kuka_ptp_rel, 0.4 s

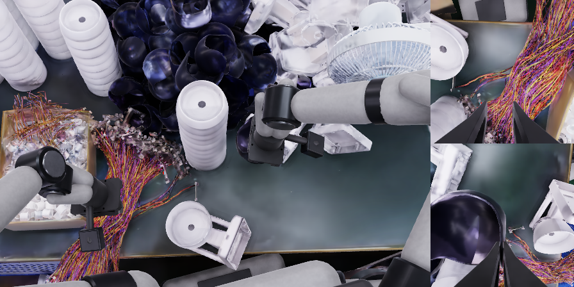R joints -100 38 -108 -109 -101 -47 10, 314 -107 244, 2 6 -100, -92 40 0, 3. L joints 28 131 32 -136 -36 -51 -16, 291 223 186, -12 -20 -97, 19 96 -22, 25. Camera 25 69 1147, 35 -9 -93, -26 -97 0

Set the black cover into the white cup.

R: PTP_REL {A1 -0.68, A2 0.25, A3 0.40, A4 -0.79, A5 0.67, A6 -0.80, A7 -0.11}
R: GRIP(0.0)
L: PTP_REL {A1 -0.34, A2 -1.56, A3 0.05, A4 0.46, A5 -0.35, A6 -1.48, A7 -0.69}
L: GRIP(26.2)
